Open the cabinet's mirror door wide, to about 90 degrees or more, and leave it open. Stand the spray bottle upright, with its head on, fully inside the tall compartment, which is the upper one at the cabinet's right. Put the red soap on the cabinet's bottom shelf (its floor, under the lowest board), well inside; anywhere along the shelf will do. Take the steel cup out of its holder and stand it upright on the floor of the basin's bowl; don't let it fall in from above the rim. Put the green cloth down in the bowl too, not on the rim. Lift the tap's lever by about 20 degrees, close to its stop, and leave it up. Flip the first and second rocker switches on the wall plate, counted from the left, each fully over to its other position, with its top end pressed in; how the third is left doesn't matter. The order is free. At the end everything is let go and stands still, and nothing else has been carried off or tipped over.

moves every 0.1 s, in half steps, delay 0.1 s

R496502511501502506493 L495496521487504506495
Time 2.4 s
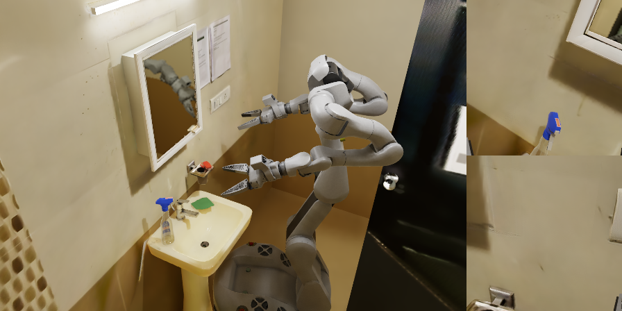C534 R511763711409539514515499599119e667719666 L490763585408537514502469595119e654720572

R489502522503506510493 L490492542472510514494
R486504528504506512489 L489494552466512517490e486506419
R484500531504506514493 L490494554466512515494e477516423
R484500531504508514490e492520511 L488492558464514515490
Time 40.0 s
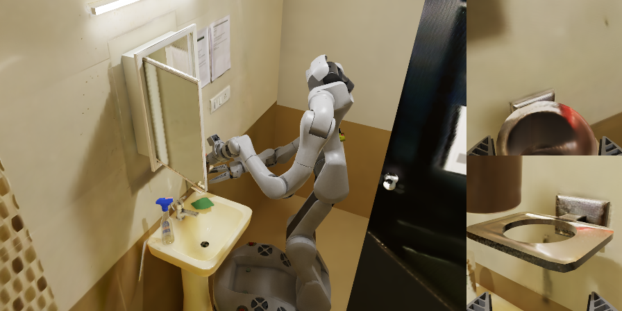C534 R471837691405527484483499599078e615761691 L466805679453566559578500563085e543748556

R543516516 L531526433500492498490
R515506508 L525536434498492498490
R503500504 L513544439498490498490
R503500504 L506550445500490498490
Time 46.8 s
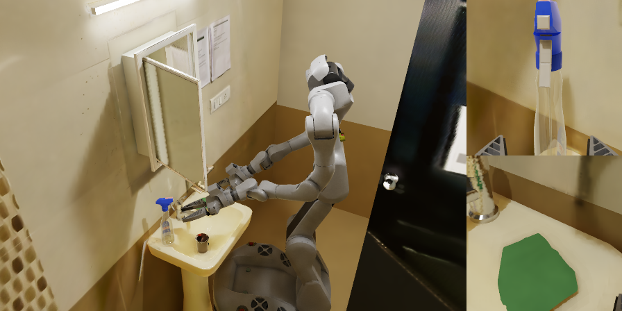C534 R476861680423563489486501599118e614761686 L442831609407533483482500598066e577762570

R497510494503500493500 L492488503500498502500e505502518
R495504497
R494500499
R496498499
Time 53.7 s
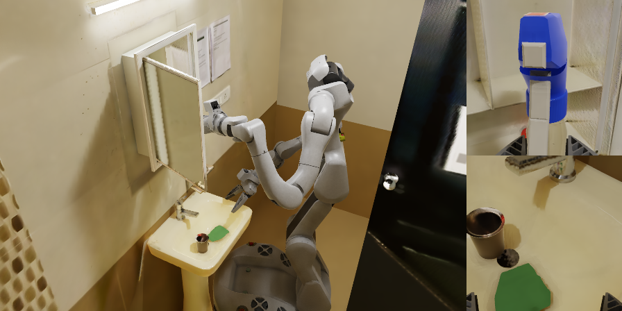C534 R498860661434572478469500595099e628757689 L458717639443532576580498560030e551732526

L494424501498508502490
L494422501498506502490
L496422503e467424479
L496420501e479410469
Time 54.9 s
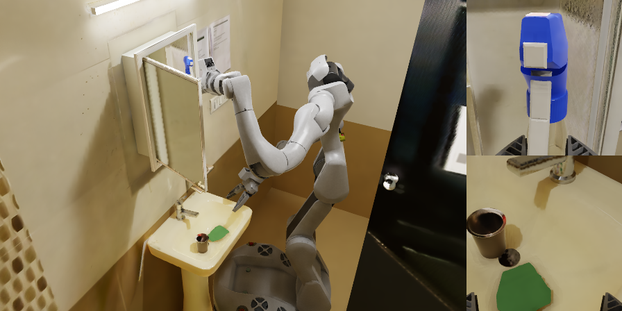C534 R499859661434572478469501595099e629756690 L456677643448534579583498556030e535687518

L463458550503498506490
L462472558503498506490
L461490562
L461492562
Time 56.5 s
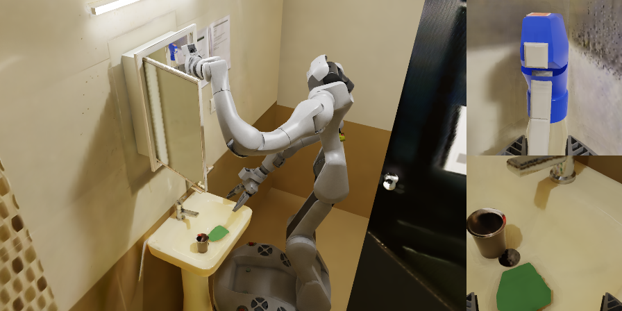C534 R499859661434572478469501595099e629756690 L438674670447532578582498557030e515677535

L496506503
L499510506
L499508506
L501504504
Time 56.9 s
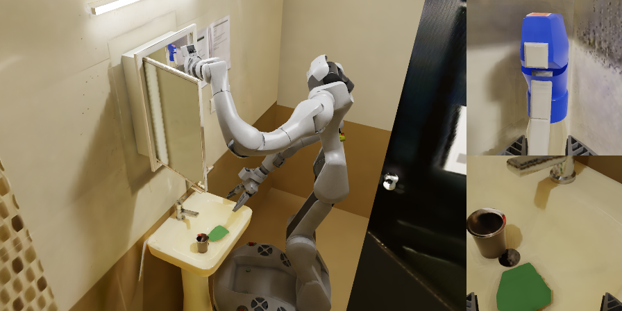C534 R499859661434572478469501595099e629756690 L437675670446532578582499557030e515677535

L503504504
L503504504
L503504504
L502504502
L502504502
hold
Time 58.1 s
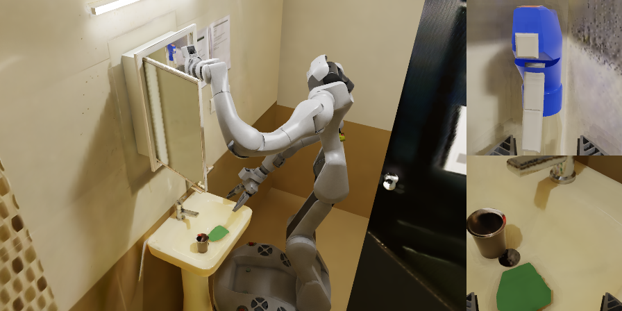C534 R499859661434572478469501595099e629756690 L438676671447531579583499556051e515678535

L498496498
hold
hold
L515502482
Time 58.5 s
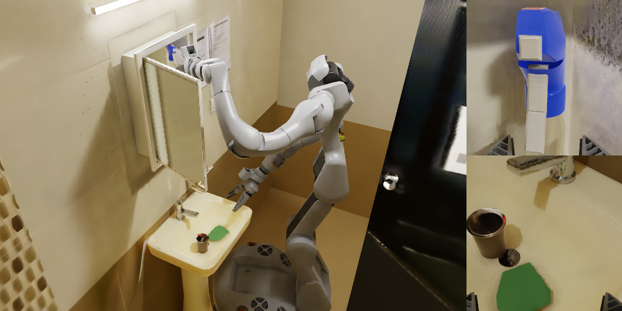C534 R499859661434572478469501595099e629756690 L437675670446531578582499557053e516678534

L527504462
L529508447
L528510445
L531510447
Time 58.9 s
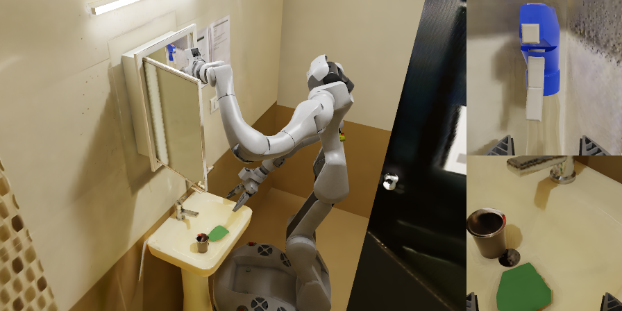C534 R499859661434572478469501595099e629756690 L442676663447531579583499556053e521679528

L531508449
L528510454
L522510460
L519508467
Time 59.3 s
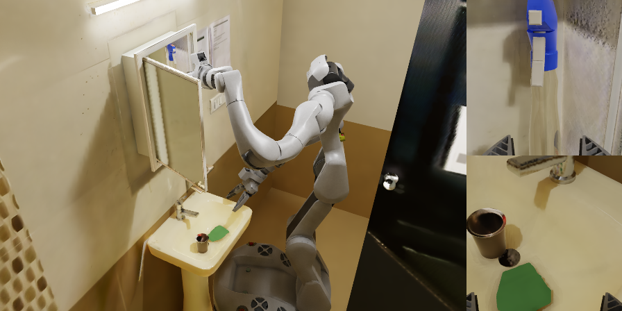C534 R499859661434572478469501595099e629756690 L448677654446531578582499557053e530679521

L511504480
L508504485e513508492
L512500484e513510492
L514510486
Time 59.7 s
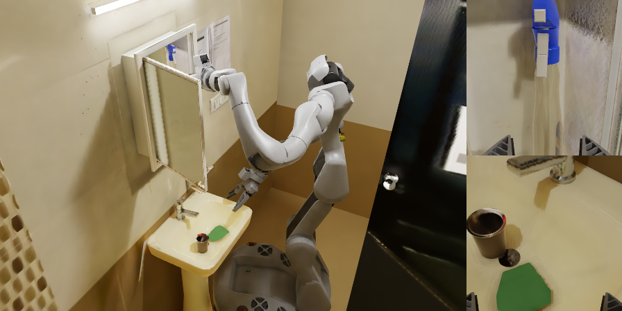C534 R499859661434572478469501595099e629756690 L451676649446531578582499557053e535680517

L510510488
L509504491
L509500491
L509500491
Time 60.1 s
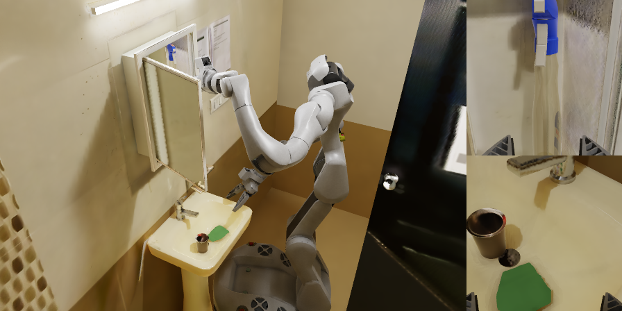C534 R499859661434572478469501595099e629756690 L453678647446532578582499557053e538680516

L507500491e504514497
L505500493e496516503
L502508500
L498504498
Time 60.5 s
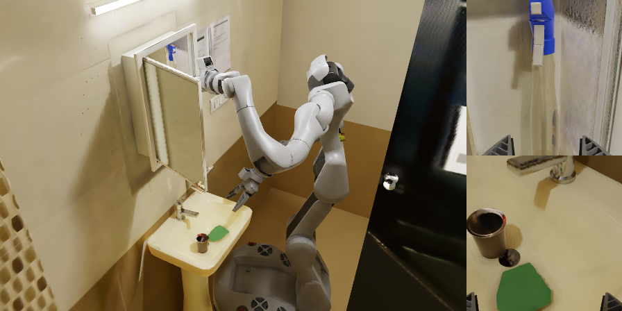C534 R499859661434572478469501595099e629756690 L454678646447531579583499556053e539682515

hold
hold
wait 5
R503480520499506508494
R504458540498510516494
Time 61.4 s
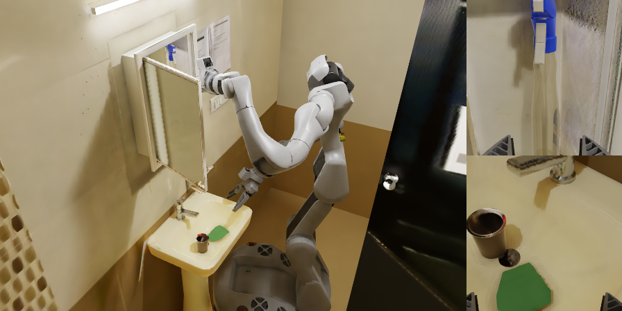C534 R499859661434572478469501595099e629756690 L454678645447531578582499557053e539682515

R511452547499512518489
R513452547498514516492
R513452547498514516489
R511450547499514518493
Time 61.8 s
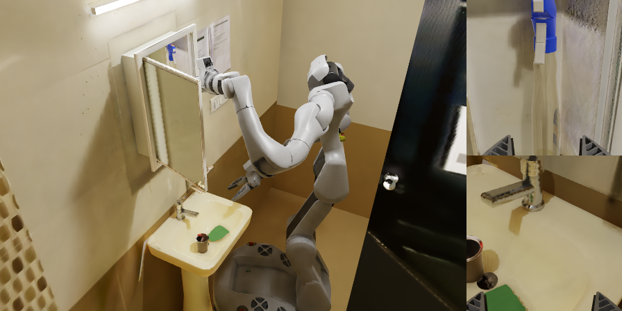C534 R499848671423562484478498598083e639752691 L454678645446531578582499557053e539682515

R511450547499514518489
R511450547498512516493
R509450547498512516490
R509450547499514518493
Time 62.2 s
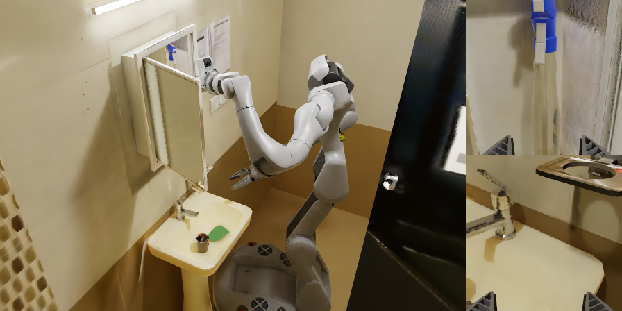C534 R501838680415551490487497599068e646748691 L454678645447531578582499557053e539682515

R509452549499514518489
R511454549496514517493
R509454549498514516490
R510454551499514518493
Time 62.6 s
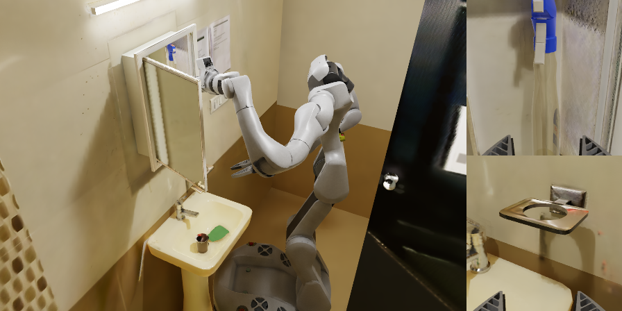C534 R501826690408539498496497600054e650745690 L454678645447531578582499557053e539682515

R508454551501514518489
R506454552500514516493
R503454550500512516490
R504454552500512516494
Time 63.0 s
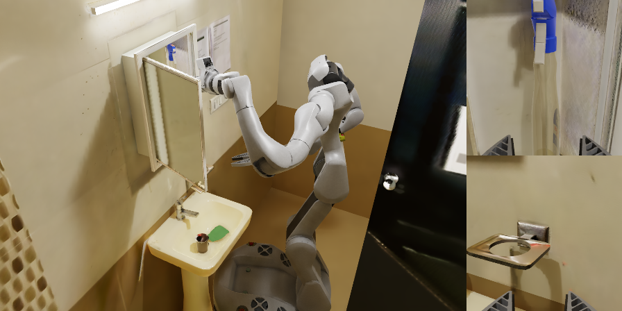C534 R502816700404527506506498600039e651744688 L454678645447531578582499557053e539682515

R502454552502512516493
R500454553502514516500
R498454553502514516494
R496452553503512518500
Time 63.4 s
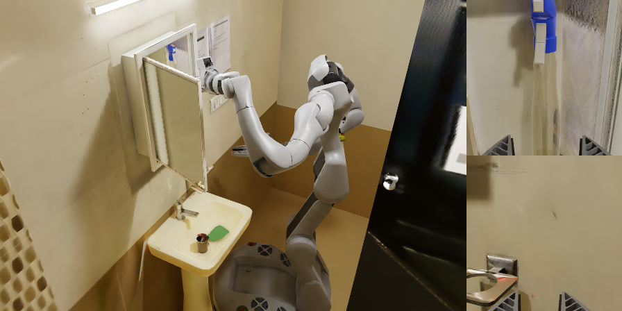C534 R502807710402515514514498599030e651744687 L454678645447531578582499557053e539682515

R492448554505512518495
R490450554504512516500
R489450552504512516494
R489450552505512518500
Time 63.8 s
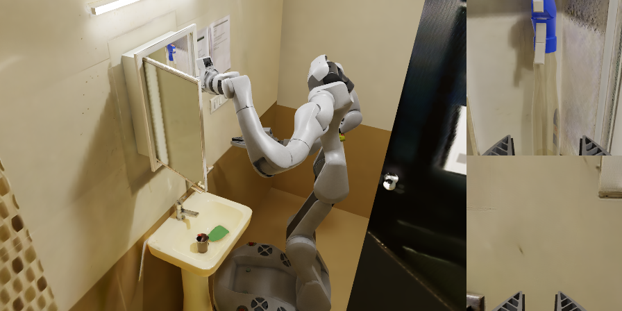C534 R500796721403504522522497597023e648746686 L454678645447531578582499557053e539682515

R489450552505510518494
R487450550506510515500
R487450552504512516495e472518490
R487450552505512518500e468520489
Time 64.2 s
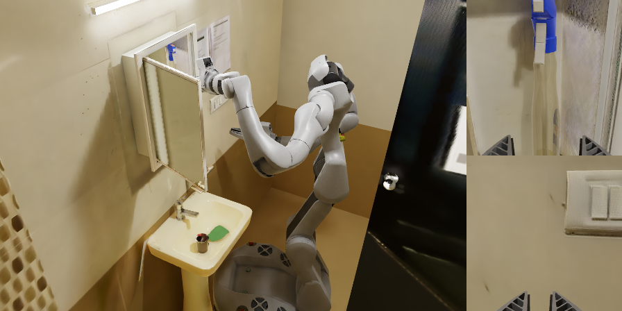C534 R499788730404493528529497596016e645748686 L454678645447531578582499557053e539682515

R489450550505510518495
R487448548506510515500
R487448552504512516500
R487450552504512516500
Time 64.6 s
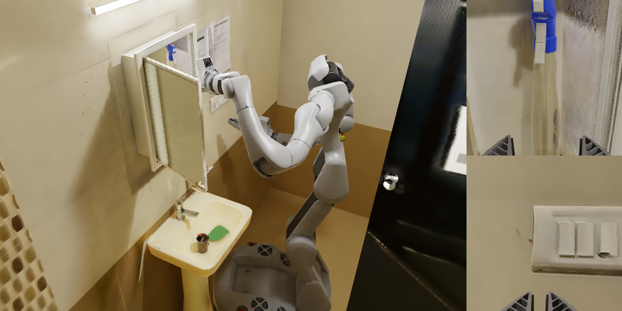C534 R497776741409480536537497593010e638752686 L454678645447531578582499557053e539682515

R487450552505512518500
R487448550505510518500
R480448545504508516490
R474448544506508513490
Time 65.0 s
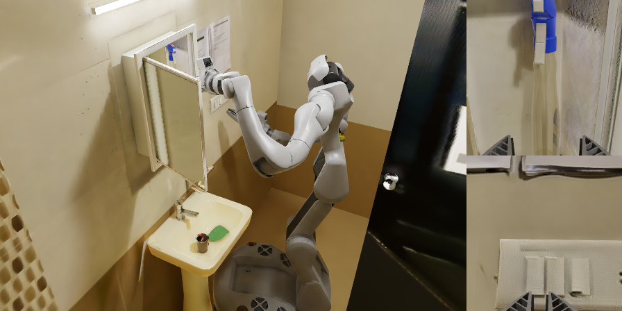C534 R495768750414470541543499590010e632755686 L454678645447531578582499557053e539682515

R463450538506506511500
R454452531504502512500
R463468522503500506500
R474482514
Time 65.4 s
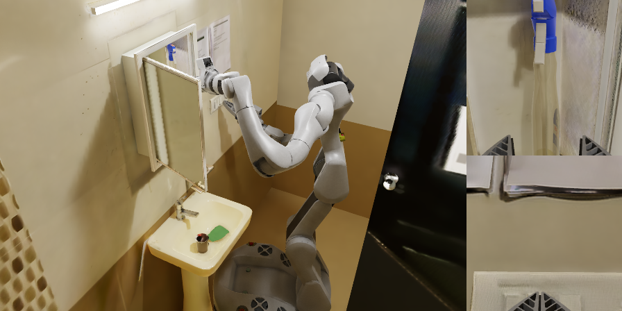C534 R488757758418461543547500589000e623759690 L454678645447531578582499557053e539682515

R481494509
R483494507
R487496506
R489498506
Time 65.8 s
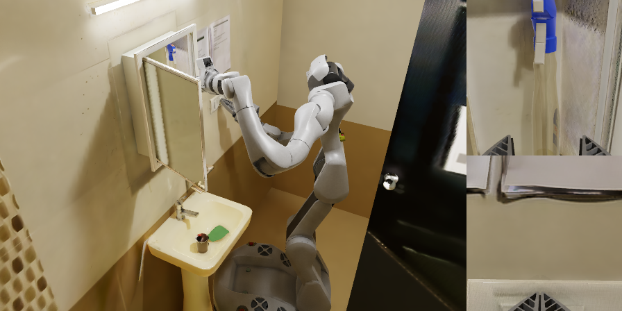C534 R485755760418461542546499589000e621759691 L454678645447531578582499557053e539682515

R489500506
R487502506
R489504506
R491504505
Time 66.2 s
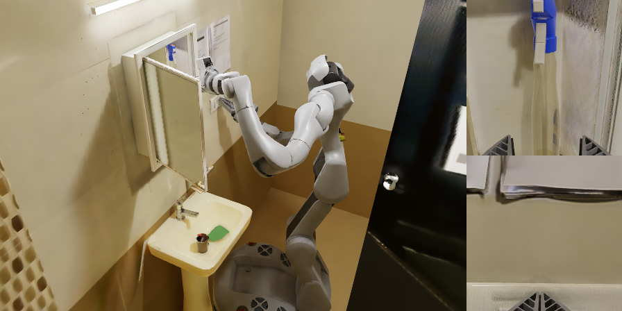C534 R483755760418461542546499589000e619760692 L454678645447531578582499557053e539682515

R493504505
R493504505
R494504503
R496504503
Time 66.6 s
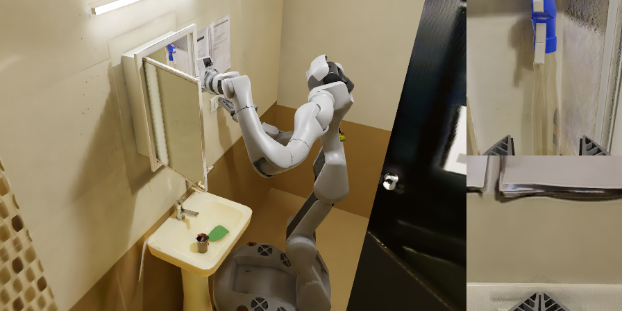C534 R483755761418461542546499589000e619760692 L454678645447531578582499557053e539682515

R496504503
R496504503
R496504503
R498504502
R498504502
R498502500
R498502500
R498504502
R498504502
R498504502
R498504502
R498502500
R496502503
R496504503
R494504503
R494504503
R513508494
R530512483
R543522474497500494517
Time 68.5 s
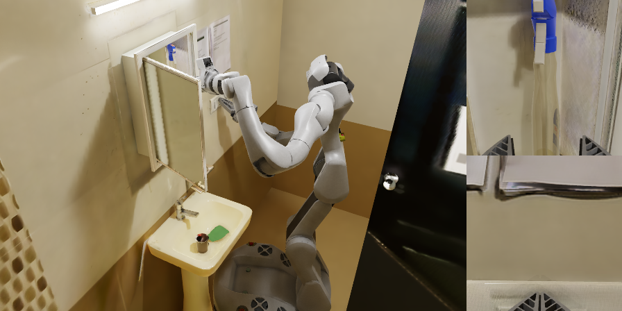C534 R483756760418461542546499589000e620759692 L454678645447531578582499557053e539682515

R548528471495500493517
R548538469492500487531
R546542467492500485520
R542540468494500487529
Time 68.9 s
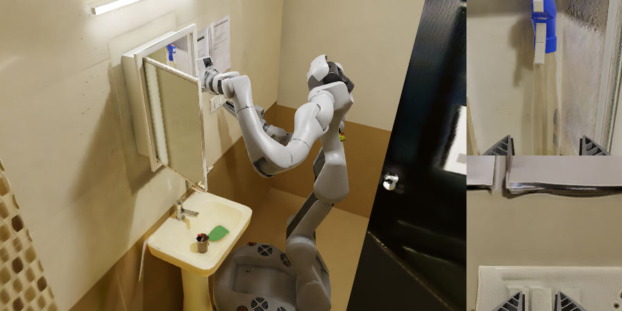C534 R492760755416467544546500589028e629756688 L454678645447531578582499557053e539682515

R536536472494502489520
R529528480495502491510
R518516487497500494500
R514514488497500494520
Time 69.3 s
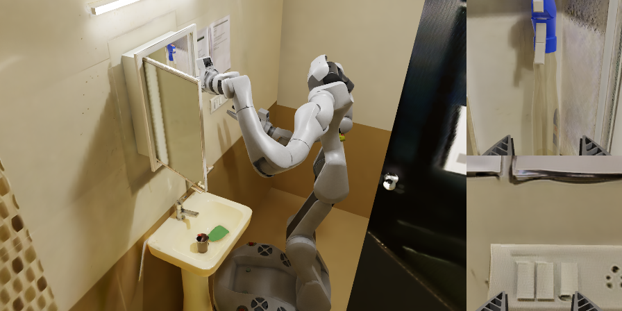C534 R498766751415474545547499588052e637753684 L454678645447531578582499557053e539682515

R514514486497500494520
R516516487497500494510
R513514490
R511510490497500496500
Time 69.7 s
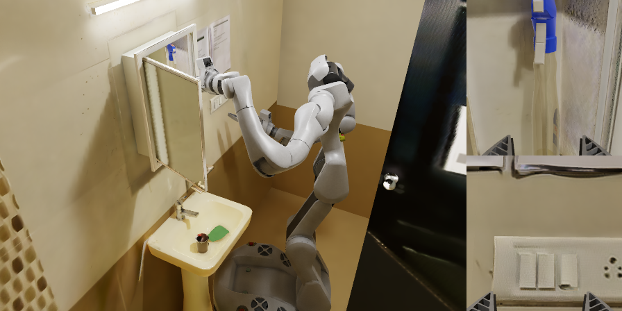C534 R501768749414478545547499588070e640751683 L454678645447531578582499557053e539682515

R511508490
R511510490
R511510492497500496500
R509508493
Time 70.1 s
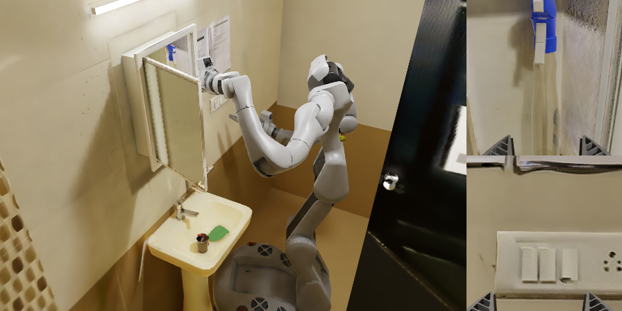C534 R502769748413479545546499589070e642750682 L454678645447531578582499557053e539682515

R505506495
R502504498
hold
hold
hold
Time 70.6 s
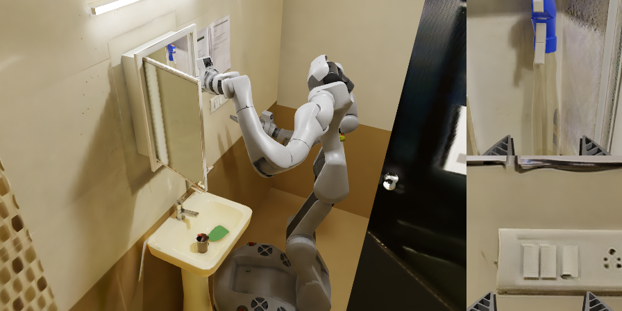C534 R503770747413480545546499589070e643749682 L454678645447531578582499557053e539682515

hold
hold
hold
hold
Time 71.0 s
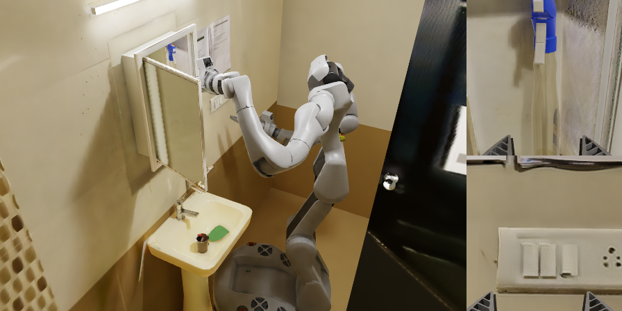C534 R503770747413481545546499589070e643749682 L454678645447531578582499557053e539682515

hold
hold
hold
hold
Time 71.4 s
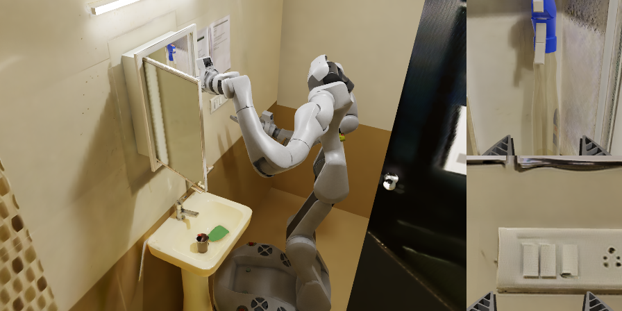C534 R503770747413481545546499589070e643749682 L454678645447531578582499557053e539682515

hold
hold
hold
hold
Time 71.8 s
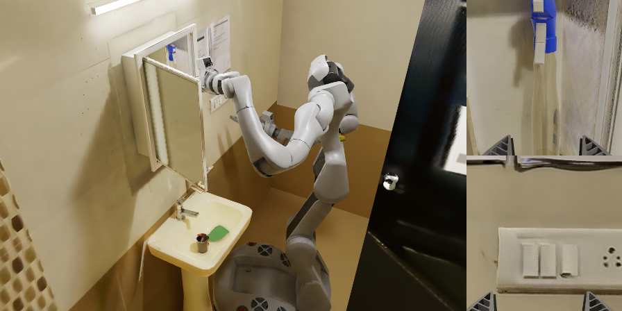C534 R503770747413481545546499589070e643749682 L454678645447531578582499557053e539682515

done
